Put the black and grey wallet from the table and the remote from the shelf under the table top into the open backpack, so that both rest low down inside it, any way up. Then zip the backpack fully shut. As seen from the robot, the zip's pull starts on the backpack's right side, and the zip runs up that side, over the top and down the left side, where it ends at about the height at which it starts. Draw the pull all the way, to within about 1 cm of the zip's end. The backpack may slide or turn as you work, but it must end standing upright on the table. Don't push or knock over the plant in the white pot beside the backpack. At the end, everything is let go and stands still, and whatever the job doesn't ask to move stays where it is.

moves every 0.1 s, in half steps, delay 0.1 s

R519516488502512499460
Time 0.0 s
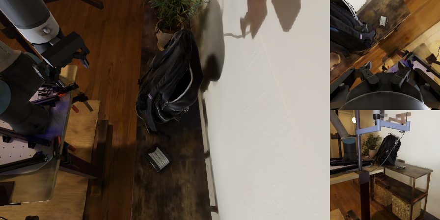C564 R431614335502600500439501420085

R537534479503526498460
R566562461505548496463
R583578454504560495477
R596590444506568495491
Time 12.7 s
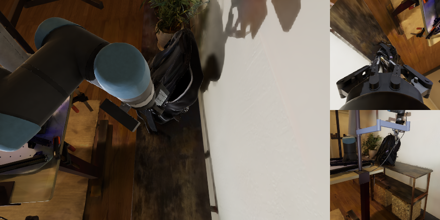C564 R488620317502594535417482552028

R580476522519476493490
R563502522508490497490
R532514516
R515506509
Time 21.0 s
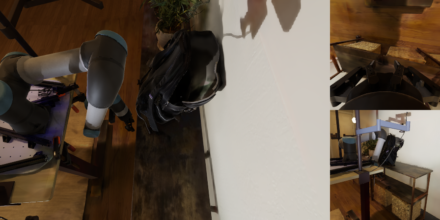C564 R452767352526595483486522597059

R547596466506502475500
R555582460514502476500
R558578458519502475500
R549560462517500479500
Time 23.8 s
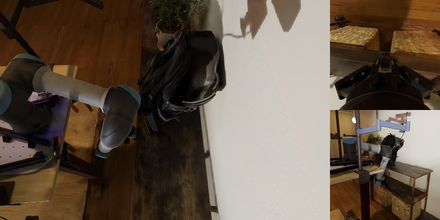C564 R474802339550586494491512599034

R500500500
hold
hold
hold
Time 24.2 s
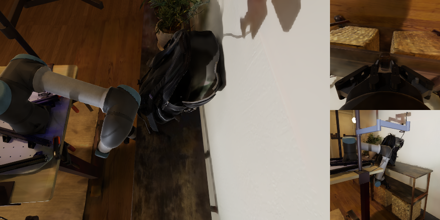C564 R474803339550586494491512599034

hold
R491474502
R481450505
R461424515496498505490
R451414525493496511490
R437408539486494521490
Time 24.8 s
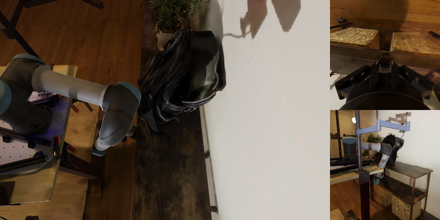C564 R469793341548587493490513599034

R430410547484492528490
R427408549484490532490
R429404545486488531490
R439392535492486532490
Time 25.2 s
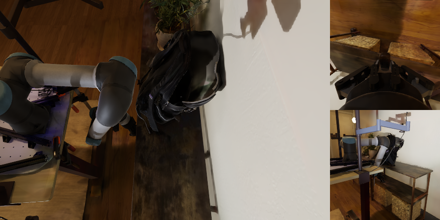C564 R455777349532594487482520596034

R445384527499484534490
R455372517509482534490
R461368512512482531490
R468364504512482529490
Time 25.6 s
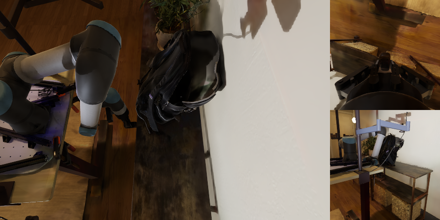C564 R445756354513599490468514594034

R474364502511482527490
R483364498510480523490
R491362495509480518490
R501358489507478512490
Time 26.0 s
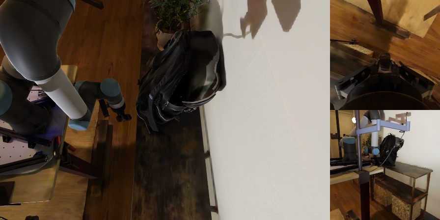C564 R441731354496600497456501590034

R509354485505478509490
R519354483502476503490
R528354481503476500490
R533356477502476496490
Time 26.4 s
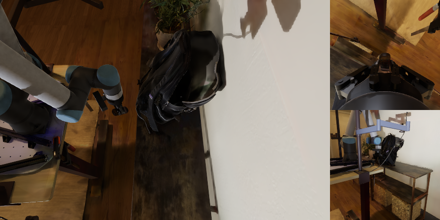C564 R442704352491600499443496582034

R537356476502478493490
R536358475502478493490
R537358476502478493490
R540358474502478493490
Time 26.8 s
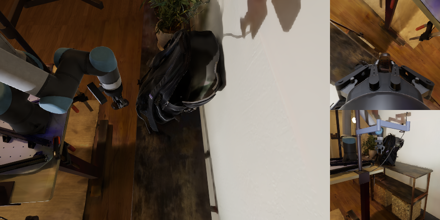C564 R448678348494600500432496573034

R544358476504478492490
R555364473507480492490
R562366472511482491490
R580378469517486489490
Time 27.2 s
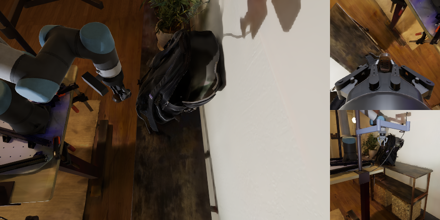C564 R457653344499600502422497563034

R590384469521488488490
R606402466527492486490
R614414465533496487490
R627436465537502486490
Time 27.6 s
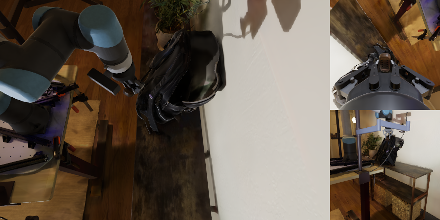C564 R474632338506598517418495557034

R633446466540504487490
R638456466541506488490
R640456465543506487490
R635476482533506490490
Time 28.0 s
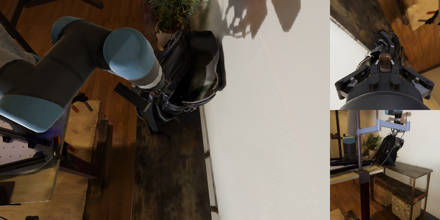C564 R499622332514590541418487556034

R630494495524504492490
R600512508510502497490
R574516511
R533512510
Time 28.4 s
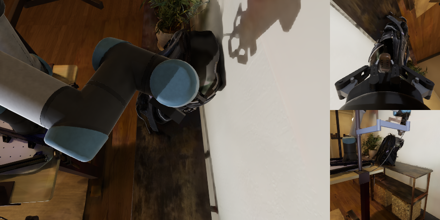C564 R520621331519583553419483556034

R514506505
hold
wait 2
R503520510499500506490
R504538522500500510490
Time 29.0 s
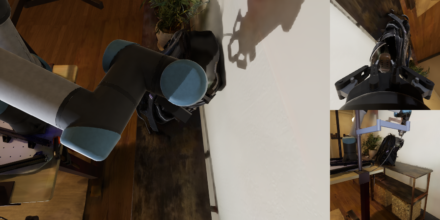C564 R523622332519583553419483556034

R504558532501500514490
R504562538499500516490
R502566539499498516490
R502562539499498516490
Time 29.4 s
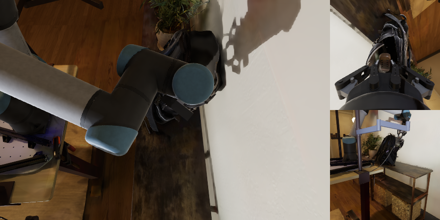C564 R524632338512584553421476556034

R503552530500498513490
R502544526500498513490
R502536522500498510490
R502534522500498510490
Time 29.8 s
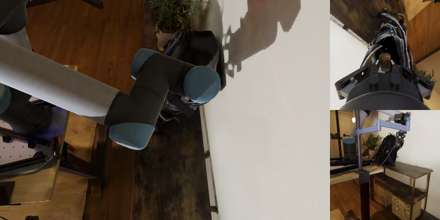C564 R524641343504585553422470555034

R501522512
R501510504
hold
hold
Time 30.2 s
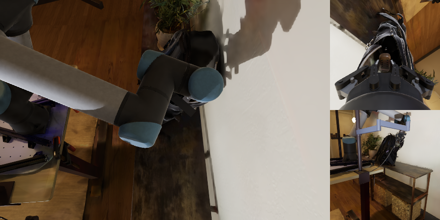C564 R524644345501585553423467555034

R500502500500500500514
R500502500500500500513
R500502500500500500513
R500500500500500500508
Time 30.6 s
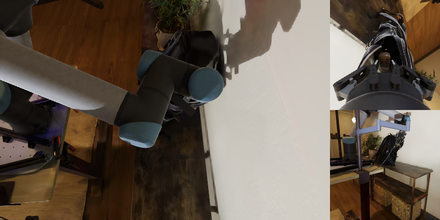C564 R524644345501585553423467555043

R500484490
R500466480
R497448467499500493500
R496438462499502488500
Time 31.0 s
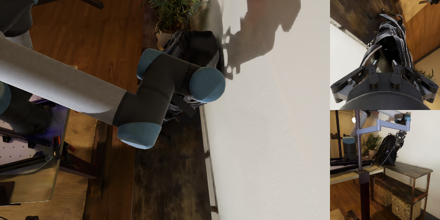C564 R524641343501585553423467555047

R494426454498504478500
R494418449500504474500
R494430456500504474500
R496446468501502482500
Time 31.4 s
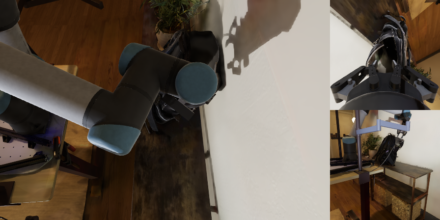C564 R523629336513584552420477556047

R498472484500502490500
R497486490
R498496497
R498496497
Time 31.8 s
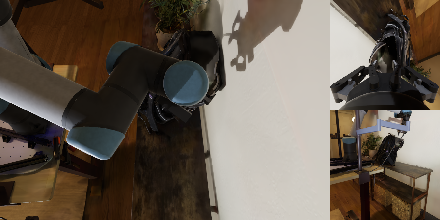C564 R523624333518583552420482557047

R499496498
R499496498
R499496498
hold
hold
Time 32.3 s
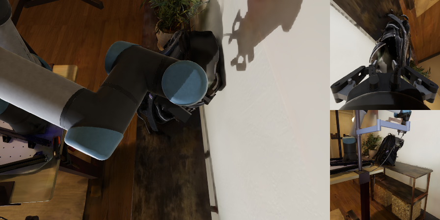C564 R523624333519583552420482557047

hold
hold
R489522496506492508472
R475544491512486516472
R455582484520474530475
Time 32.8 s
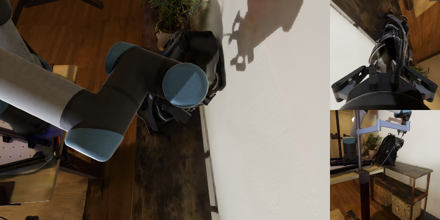C564 R522625332515583554419479554037

R443602478527468538489
R437620481530464542500
R438622485529466541500
R445616497524470534500
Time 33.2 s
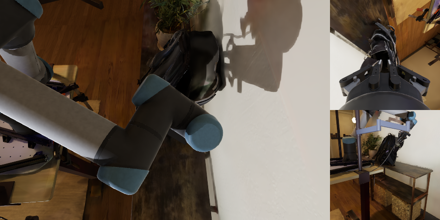C564 R511643329484572567418452532019

R450608504520474530500
R455602514518478527500
R456602521517478525500
R464584523512484519500
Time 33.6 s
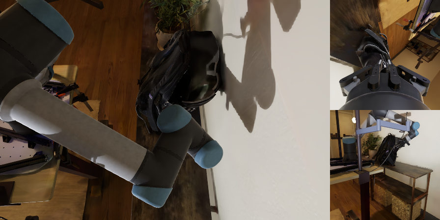C564 R502663330461557572426434512019

R472564516508488514500
R486534508505494509500
R494518505504496505500
R500506503
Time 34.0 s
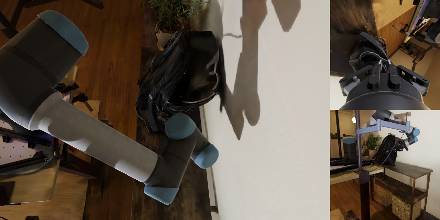C564 R497672332452550572431428504019

R500506503
R500504503
R500504503
R500504503
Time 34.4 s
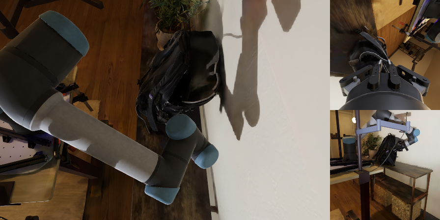C564 R497673333452550572431428503019

hold
hold
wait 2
R500500513
R498500527
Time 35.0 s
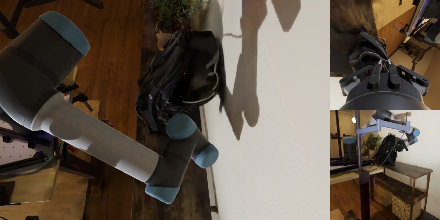C564 R497673333451550572431428503019

R497500535
R497496535
R497492522499500498492
R496490511499500498492
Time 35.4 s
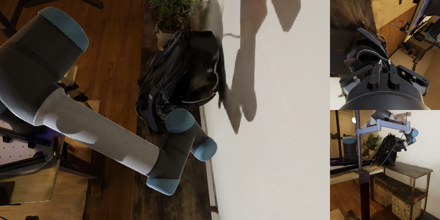C564 R496674339451549572431428503018

R497492502499500498482
R497494502500500500489
R498494501500500500490
R498494501
